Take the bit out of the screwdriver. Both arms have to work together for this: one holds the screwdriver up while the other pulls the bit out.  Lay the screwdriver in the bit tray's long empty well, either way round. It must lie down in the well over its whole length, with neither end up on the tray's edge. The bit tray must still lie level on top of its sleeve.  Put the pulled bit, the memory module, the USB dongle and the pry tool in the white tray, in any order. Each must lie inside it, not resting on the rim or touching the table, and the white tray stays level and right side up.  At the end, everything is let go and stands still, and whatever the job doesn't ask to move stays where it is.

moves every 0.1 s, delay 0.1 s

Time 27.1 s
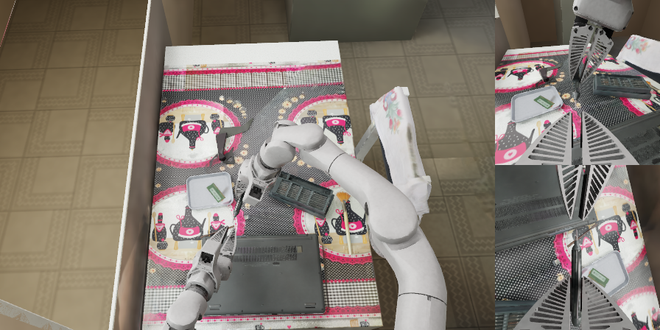C560 R488798391470596502409471528015e563705323 L477797368532555577594494465013e430763216

hold
hold
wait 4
L502500505
L504500510
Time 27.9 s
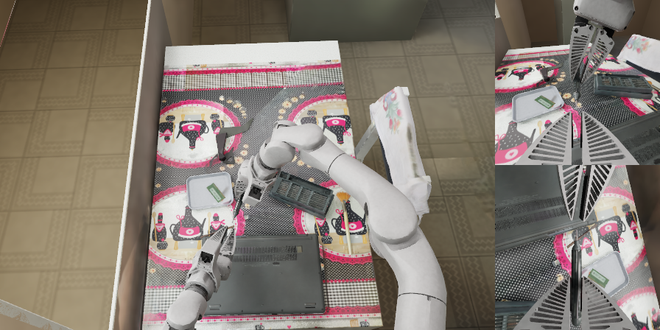C560 R488798390470595502409471528015e563705323 L476797369532555577594494466013e431763217

L505501512
L504501513
L503500511
L503500509
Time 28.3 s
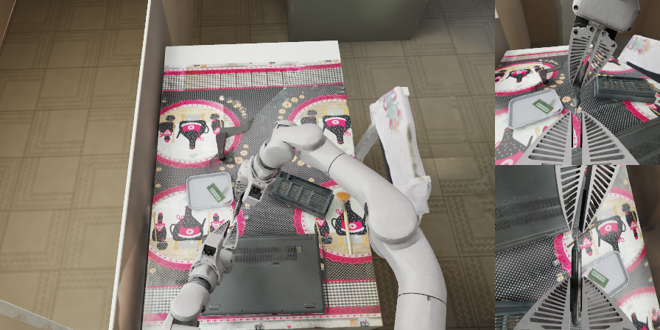C560 R488798390470595502409471528015e563705323 L478797373532555577594494466013e432765221

L502501505
L501501502
hold
hold
